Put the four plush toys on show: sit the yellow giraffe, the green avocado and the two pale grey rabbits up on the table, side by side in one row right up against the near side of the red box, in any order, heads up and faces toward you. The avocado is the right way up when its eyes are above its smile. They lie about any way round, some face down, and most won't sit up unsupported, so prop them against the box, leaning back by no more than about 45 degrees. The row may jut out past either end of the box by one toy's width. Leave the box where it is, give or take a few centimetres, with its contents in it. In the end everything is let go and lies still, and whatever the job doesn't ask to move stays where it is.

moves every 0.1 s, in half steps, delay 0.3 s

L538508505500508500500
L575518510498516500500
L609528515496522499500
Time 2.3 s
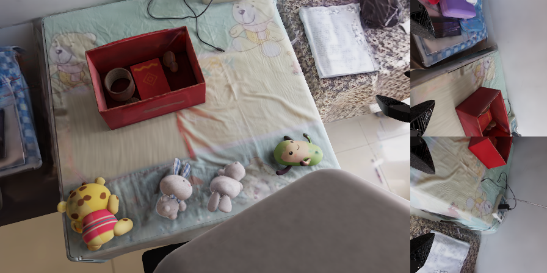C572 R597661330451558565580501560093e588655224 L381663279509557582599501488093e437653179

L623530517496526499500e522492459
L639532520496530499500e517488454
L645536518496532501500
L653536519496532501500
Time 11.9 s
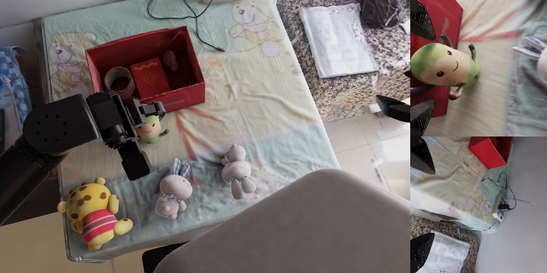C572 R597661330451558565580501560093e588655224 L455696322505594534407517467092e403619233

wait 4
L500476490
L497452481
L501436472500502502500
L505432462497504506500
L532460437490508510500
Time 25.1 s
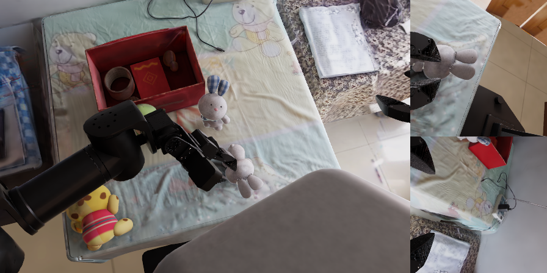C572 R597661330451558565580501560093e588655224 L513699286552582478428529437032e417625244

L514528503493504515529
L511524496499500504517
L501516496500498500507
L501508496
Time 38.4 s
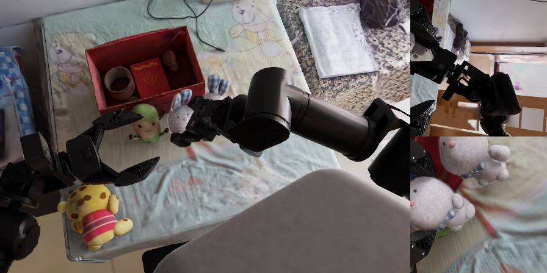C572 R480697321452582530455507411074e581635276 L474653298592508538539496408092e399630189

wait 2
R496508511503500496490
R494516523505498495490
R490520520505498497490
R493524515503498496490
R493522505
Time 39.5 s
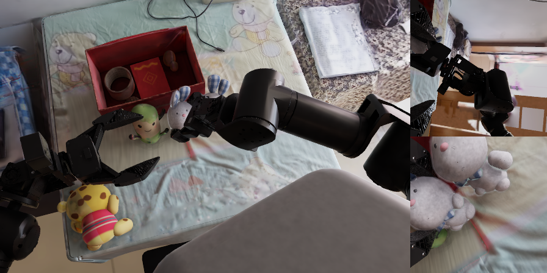C572 R479703326455583533456512411074e579634278 L474653298592508538539496408092e399630189

R501502496500500500519
R499502496500500500516
R498502498500500500507
hold
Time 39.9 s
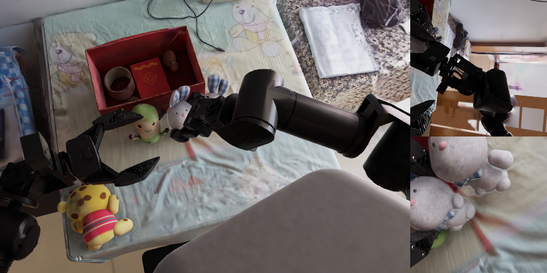C572 R479703326455583533456512411080e579634278 L474653298592508538539496408092e399630189

hold
hold
hold
hold
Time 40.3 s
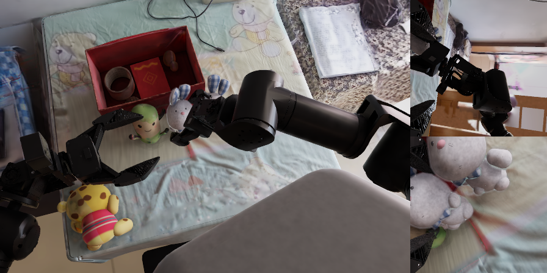C572 R479703326455583533456512411092e579634278 L474653298592508538539496408092e399630189

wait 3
R512478492 L470498488
R524456482 L441496477
R525442466500496502500 L416504472
R520440449499494504500 L412504469
R495462420498486508500 L433506477
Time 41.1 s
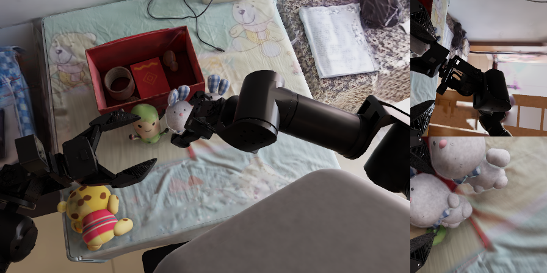C572 R480701324455583533456512411092e580634277 L471652296592507538538496408092e398628188

R473486397496482511500e530498493 L456506485e497490485
R454512367494476511476e520500492 L479504492e502500490
R450524358496470509476 L490502498
R445526353494470511480 L498504498
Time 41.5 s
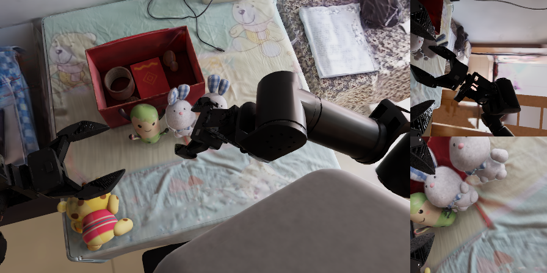C572 R482692315451582530461510409092e585635275 L457651291592507538539496408092e395622184

R447526353494472511492 L498504498
R442524355494472511500
R441526350492470511500
R444532379494476509500
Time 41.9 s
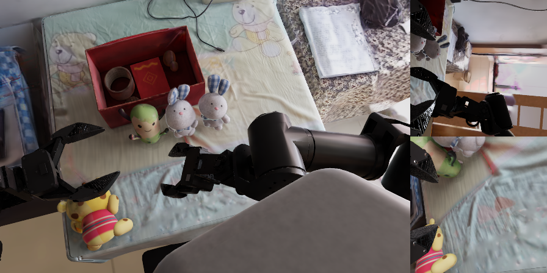C572 R470695285439577516479504402069e586638272 L455651290592508539539496408092e395622183

R450538411497482507500
R464536452498490502500
R476532477
R487516495
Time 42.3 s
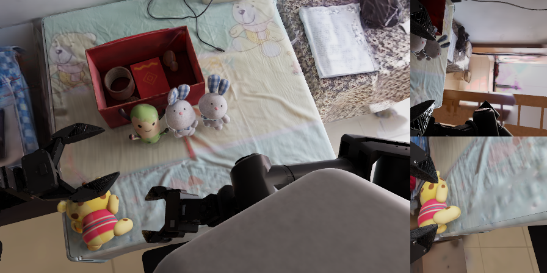C572 R459699261431573503495500400068e581642269 L455652290592508538539496408092e395622183

R496508497
hold
hold
hold
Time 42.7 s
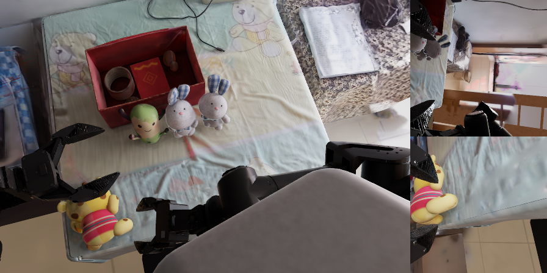C572 R453705255431572499500499400068e576644267 L455652290592508538539496408092e395622183

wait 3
R488512500
R476526499
R468538498500500502500
R464546499
R474540497
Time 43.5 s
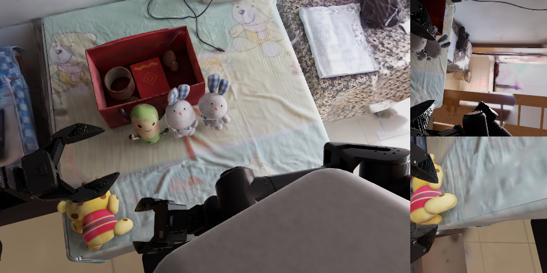C572 R451707255431572499500499400068e575644267 L455652290592508538539496408092e395622183

R480528498500502498500
R490514500502502500460
R498504498500500500460
R504502499500500500460
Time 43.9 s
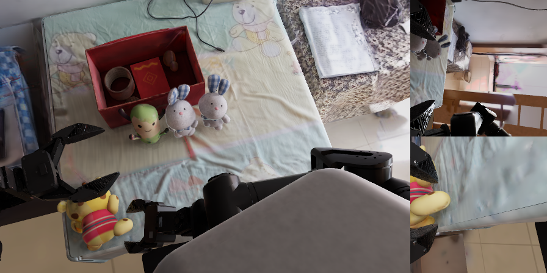C572 R444714255430571499500499400068e569645265 L455652290592508538539496408092e395622183

R504502501500500500460
R502502502500500500469
R502502500500500500469
R502502500500500500469
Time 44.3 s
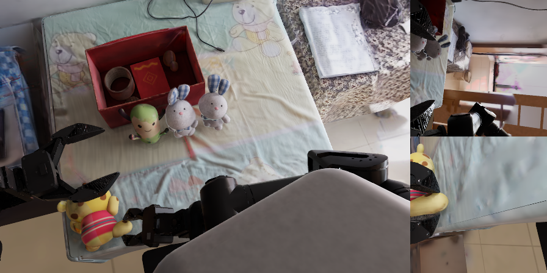C572 R443715255430571500499499400032e568646264 L455652290592508538539496408092e395622183

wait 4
R502474500498502500490
R504448501494502501490
R505426507478506508490
R511420514463512513490
R528430524441518519490
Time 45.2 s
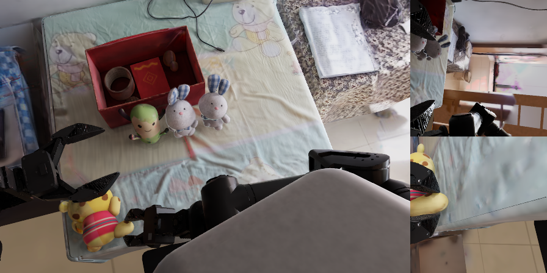C572 R445713254430572499499498400031e569646265 L455652290592508538539496408092e395622183

R536438525422522526490
R544450537420526523490
R543452539423526522490
R542446538423524522490
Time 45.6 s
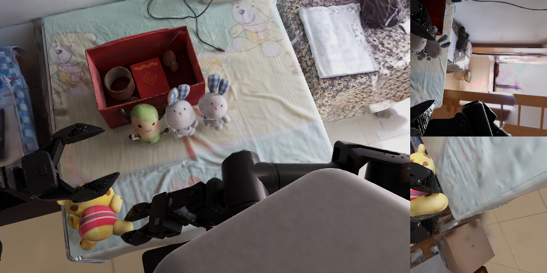C572 R448698254422560481494462408031e579645265 L455652290592508538539496408092e395622183

R543448543423524522490
R544446547423524522490
R546450547421524521490
R552446557424522522490
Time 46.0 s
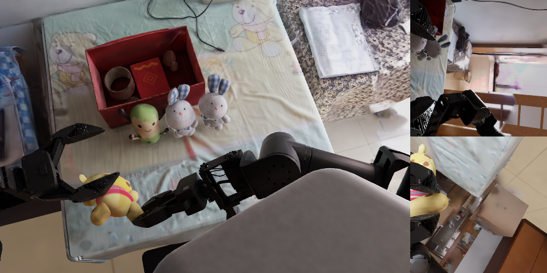C572 R457686259410529467492416446031e592645259 L455652290592508538539496408092e395622183

R559446562429520519490e529494487
R574442573446516514490
R586444573464512509490
R568458560483508505490
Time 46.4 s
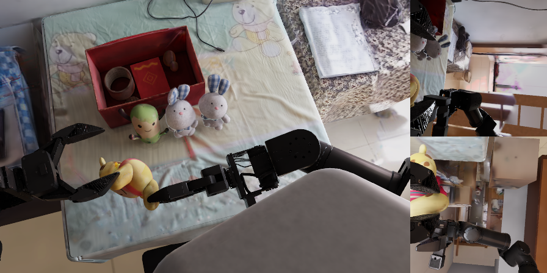C572 R467674268404496474504400501031e598645255 L455652290592508538539496408092e395622183

R543474539
R517484516 L503508494516494491500
R506490511 L507516487532490482500
R499492504 L520522490530488479473
